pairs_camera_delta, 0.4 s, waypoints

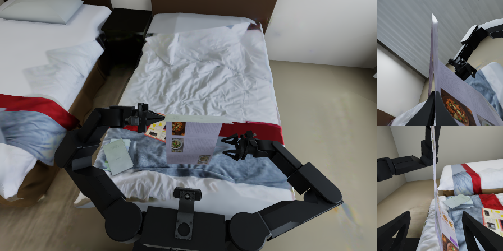R 162 94 910, -100 -6 -5, 1 -73 68, 64. L -84 -26 709, 100 3 6, -4 99 15, 1. Camera 1152, 3 -57 -82

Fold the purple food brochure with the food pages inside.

R: position x=-46 y=+2 z=-6 rotation rx=+0.8 ry=-0.9 rz=-1.4 grip=-38 | L: rotation rx=+0.0 ry=+0.1 rz=+0.0 grip=-1
